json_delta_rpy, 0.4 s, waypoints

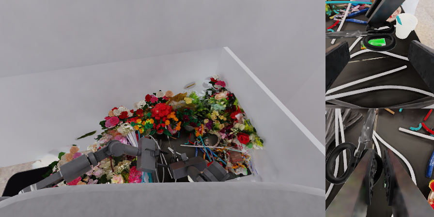R 410 -86 110, 62 17 -77, 25 -97 -1, 9. L 403 -7 122, 2 -80 -60, -100 -3 0, 68. Base. Camera 63 3 970, 64 1 -77, -1 -100 -2

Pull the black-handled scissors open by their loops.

{"right": {"grip": 0.01}, "left": {"position": {"x": -2.6, "y": -16.6, "z": -13.3}, "rotation": {"roll": -0.2, "pitch": -0.4, "yaw": -0.7}}}
